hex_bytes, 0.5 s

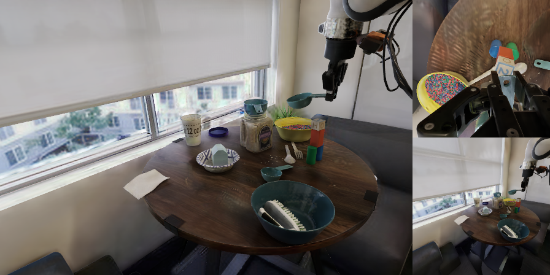R 371 179 708, 3 99 16, -69 13 -71, 22. Camera 413, -3 38 92, 100 7 0

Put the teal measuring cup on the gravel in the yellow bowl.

68B5698DF75E7CE876FF8
